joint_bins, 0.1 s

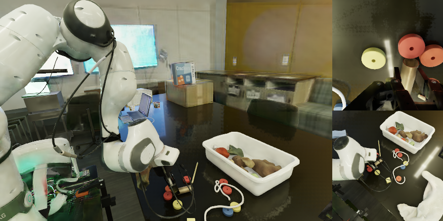R joints 36 46 -26 -142 -19 205 47, 484 74 33, 34 -6 -94, 14 99 -1, 30. Camera 261 -432 555, 36 88 -30, 92 -40 -7

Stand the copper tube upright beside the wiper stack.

128 130 128 129 128 128 128 86
